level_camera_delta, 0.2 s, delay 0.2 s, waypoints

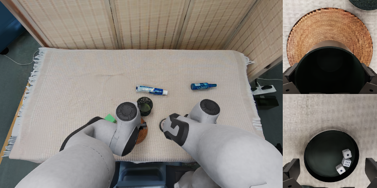R 233 833 112, 0 99 -14, 4 -14 -99, 85. L -52 802 129, 0 100 -1, 100 0 4, 72. Camera 876, -1 93 37, 100 1 0

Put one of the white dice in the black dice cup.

R501504507506526499500 L500521502500500499460
